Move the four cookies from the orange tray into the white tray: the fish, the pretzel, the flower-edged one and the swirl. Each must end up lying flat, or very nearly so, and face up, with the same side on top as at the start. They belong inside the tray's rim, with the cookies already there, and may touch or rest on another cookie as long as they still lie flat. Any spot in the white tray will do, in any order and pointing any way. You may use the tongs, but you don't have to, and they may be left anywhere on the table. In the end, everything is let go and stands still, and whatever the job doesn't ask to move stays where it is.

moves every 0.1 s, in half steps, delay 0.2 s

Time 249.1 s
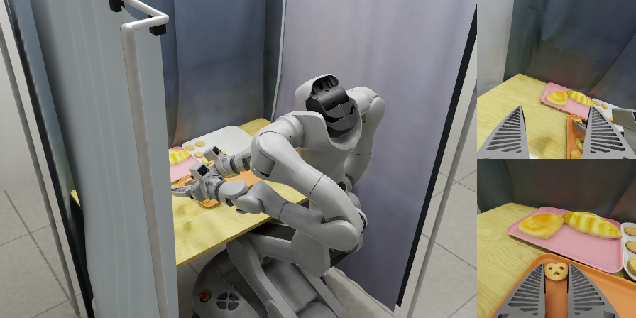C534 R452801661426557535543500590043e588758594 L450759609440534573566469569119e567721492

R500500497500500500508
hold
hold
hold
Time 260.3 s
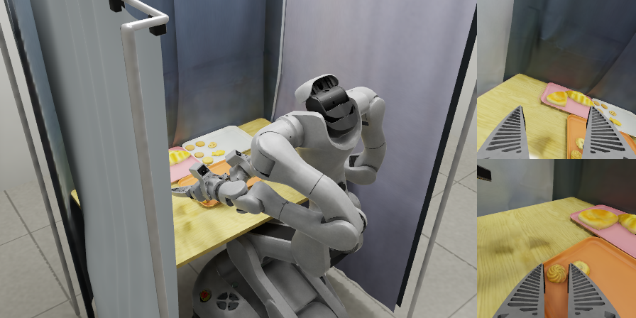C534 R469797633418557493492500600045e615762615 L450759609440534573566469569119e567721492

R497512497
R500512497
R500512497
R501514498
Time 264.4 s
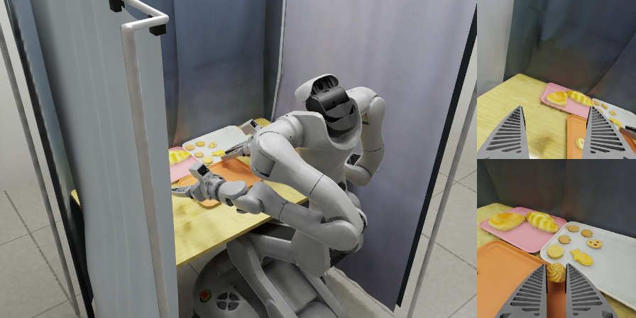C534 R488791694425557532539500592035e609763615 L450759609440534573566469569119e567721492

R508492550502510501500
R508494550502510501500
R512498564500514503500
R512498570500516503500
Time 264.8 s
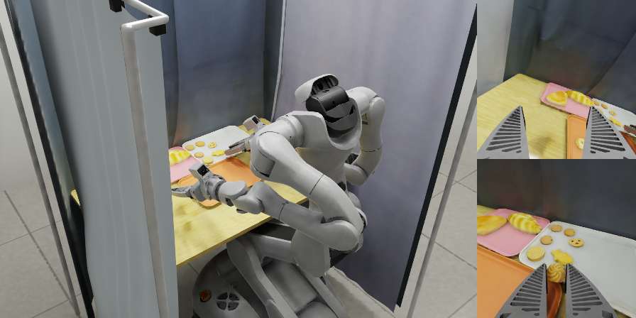C534 R492792706428558538547500588035e605763616 L450759609440534573566469569119e567721492

R506496544502510501500
R503500537502506501500
R505504538502508501500
R503506534502508501500
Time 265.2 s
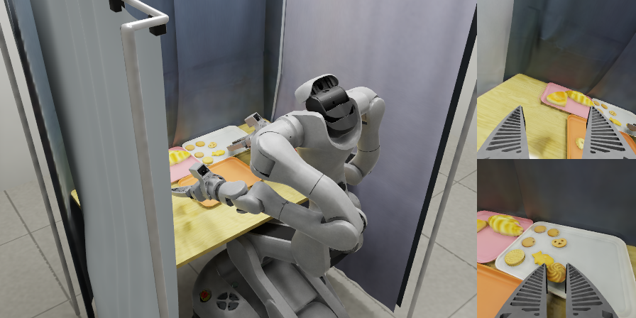C534 R495794716431558544554500584035e602763618 L450759609440534573566469569119e567721492

R501502527500506503500
R501500524
R497502513
R493504505
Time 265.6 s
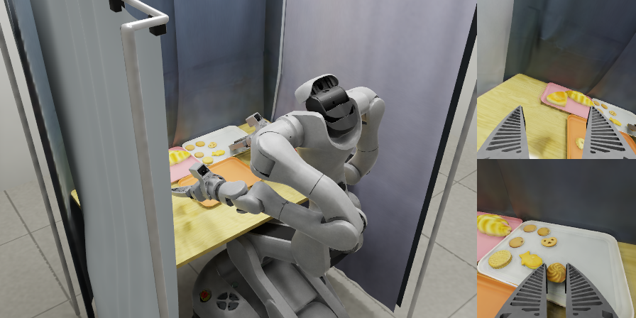C534 R496797721433558547557500582035e601763618 L450759609440534573566469569119e567721492

R495504503
R496506502
R497508500
R497508500
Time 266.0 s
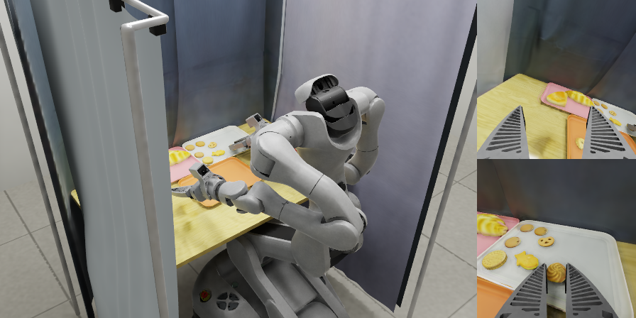C534 R496798722433557547557500582035e601763618 L450759609440534573566469569119e567721492

R497506500502502501500
hold
R497498497
R496496499
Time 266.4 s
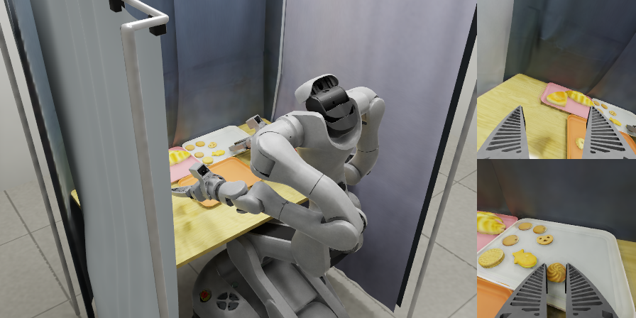C534 R496800723433557548558500581035e601763618 L450759609440534573566469569119e567721492

R496496499
R496496499
R496496499
hold
hold
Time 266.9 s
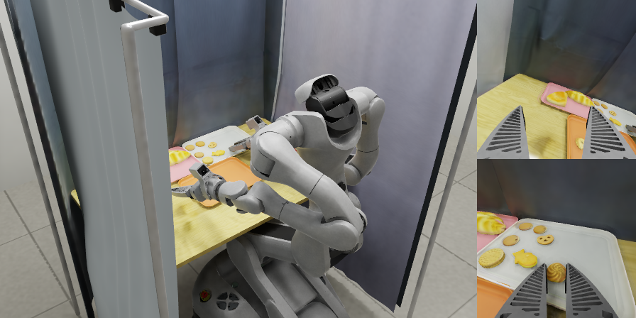C534 R496800722433557548558500581035e601763617 L450759609440534573566469569119e567721492

hold
hold
R500500500500500500515
R500500500500500500515
R500500500500500500509
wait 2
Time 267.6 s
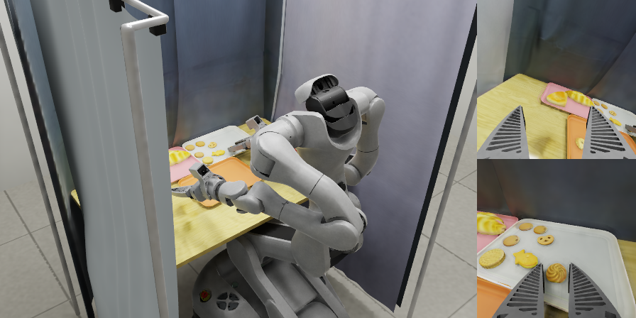C534 R496800722433557548558500581048e601763617 L450759609440534573566469569119e567721492

hold
R498476496
R498452490
R490454465500494500500
R483468445500490500500
R485478436498490499500
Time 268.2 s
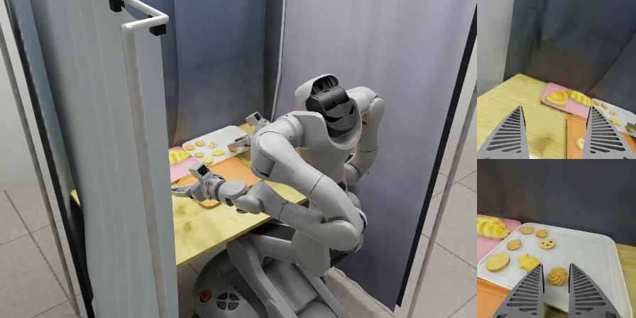C534 R495793719432556547557500582048e601763617 L450759609440534573566469569119e567721492

R486490432498490499500
R486498429498490499500
R487502427498488499500
R496504455498492499500
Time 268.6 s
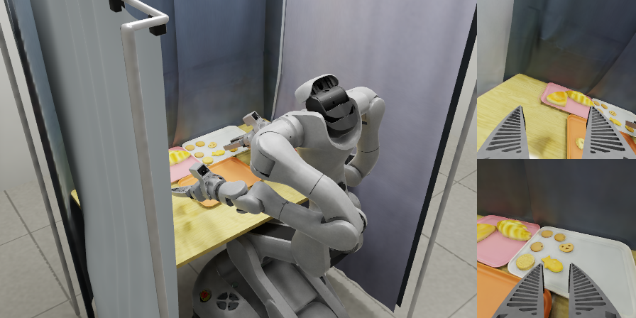C534 R490789706429556542551500586048e602763615 L450759609440534573566469569119e567721492

R495506452500492497500
R487506435501488498500
R486504426500486500500
R494504456498492499500
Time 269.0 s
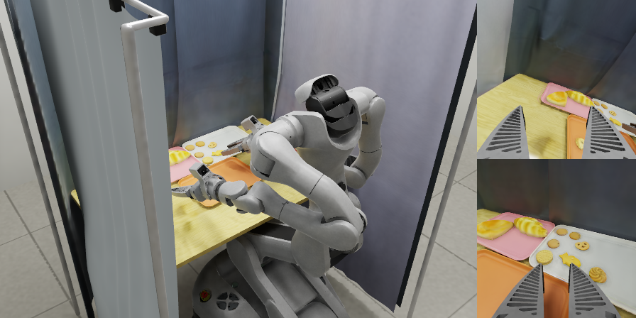C534 R487788694426557536544500590048e605763612 L450759609440534573566469569119e567721492

R491504454498492499500
R485504436500488500500
R485506428500486500500
R493506455500490497500
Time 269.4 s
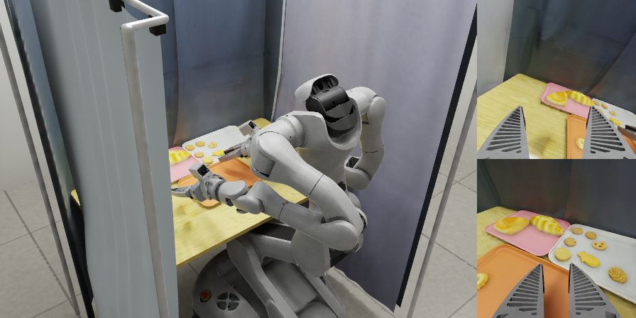C534 R484788683423556531537500593048e608763609 L450759609440534573566469569119e567721492

R493504455500490497500
R487502440500486500500
R483504429500484500500
R493506452500490500500
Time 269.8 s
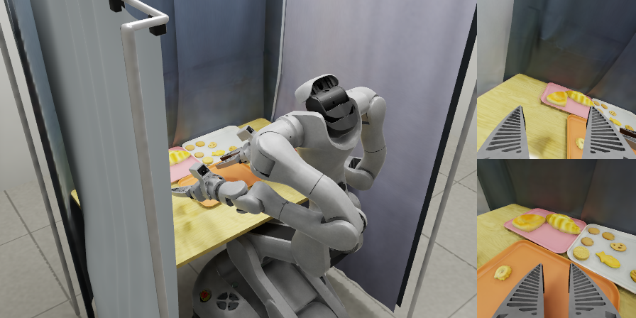C534 R481788672421557524529500596048e611763608 L450759609440534573566469569119e567721492

R491504454500490500500
R488506439500488500500
R487506437501486498500
R491506454500490497500
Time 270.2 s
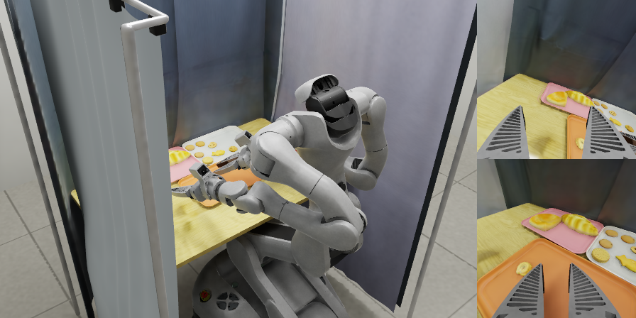C534 R478789660419556517521500598048e613762608 L450759609440534573566469569119e567721492

R492504465500492500500
R493504471500492500500
R495508472500492500500
R496508476
